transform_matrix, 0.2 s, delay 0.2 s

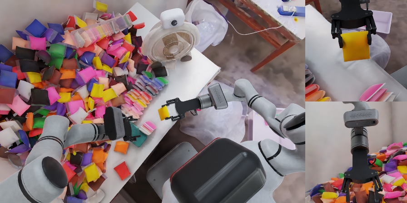R 263 -96 125, 38 92 -4, 93 -38 0, 48. L 290 48 118, -23 -55 -81, -89 45 -6, 63. Camera 180 42 849, 21 -16 -97, -61 -79 0
right matrix: 0.013 0.925 0.379 0.263 0.034 -0.380 0.925 -0.096 0.999 0.001 -0.036 0.125; gripper: 0.048
left matrix: -0.398 -0.889 -0.227 0.290 -0.702 0.455 -0.548 0.048 0.590 -0.059 -0.805 0.118; gripper: 0.063

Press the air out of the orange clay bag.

right gripper: 0.028
left matrix: -0.465 -0.864 -0.192 0.297 -0.729 0.497 -0.470 0.104 0.502 -0.078 -0.861 0.107; gripper: 0.010
